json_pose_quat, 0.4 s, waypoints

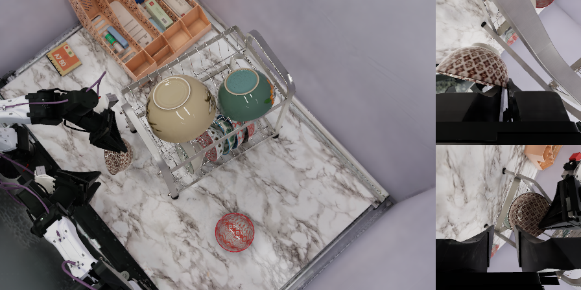R 123 38 170, 72 35 -60, 51 32 80, 38. L 244 40 225, 37 -70 -61, 73 -19 66, 8. Camera 222 -401 1592, 16 19 -97, 75 -66 0
{"right": {"position": [0.123, 0.038, 0.170], "rotation": [0.247, 0.450, 0.773, 0.373], "gripper": 0.038}, "left": {"position": [0.244, 0.040, 0.225], "rotation": [0.439, 0.772, 0.459, -0.020], "gripper": 0.008}}

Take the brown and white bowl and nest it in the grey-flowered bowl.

{"right": {"rotation": [0.243, 0.456, 0.770, 0.374]}, "left": {"position": [0.241, 0.040, 0.219], "rotation": [0.428, 0.777, 0.460, -0.024], "gripper": 0.000}}
